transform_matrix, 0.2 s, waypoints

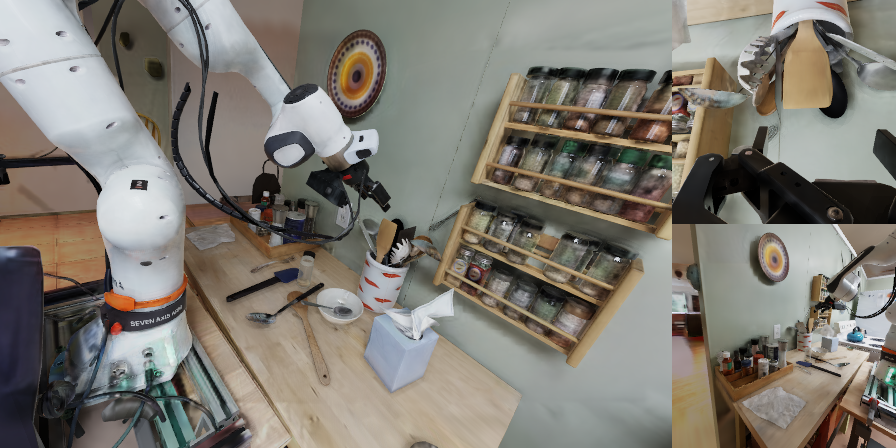R 495 -118 366, 74 -19 -65, 24 97 -1, 88. Camera -102 -513 568, 70 61 -37, 70 -68 20
matrix: -0.632 0.242 0.736 0.495 0.151 0.970 -0.188 -0.118 -0.760 -0.007 -0.650 0.366; gripper: 0.088

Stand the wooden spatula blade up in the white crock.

matrix: -0.646 0.226 0.729 0.492 0.148 0.974 -0.171 -0.115 -0.749 -0.003 -0.663 0.364
